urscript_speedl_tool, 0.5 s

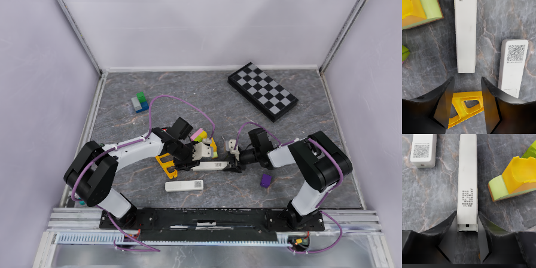R 70 934 375, -90 44 -1, -2 0 100, 29. L -73 903 371, 48 88 -1, 0 -1 -100, 42. Camera 953, -2 87 49, 100 3 0

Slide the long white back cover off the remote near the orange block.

speedl(in_tool([0.000, 0.000, 0.000, 0.00, 0.00, 0.00]), a=5) # right
rq_move(171) # right
speedl(in_tool([-0.006, -0.001, 0.025, 0.00, 0.01, 0.02]), a=5) # left
rq_move(127) # left
